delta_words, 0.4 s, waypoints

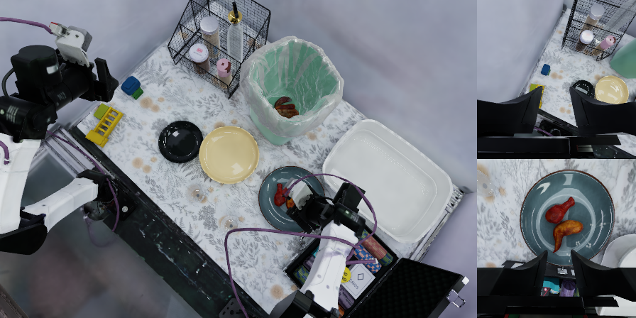R 195 898 60, -39 87 31, 62 0 78, 52. L -343 663 376, 25 58 78, 96 -1 -29, 59. Camera 963, 0 97 24, 100 0 0

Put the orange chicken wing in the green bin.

R left 9 down 38 away 6 ccw 3 close 1 L open 1
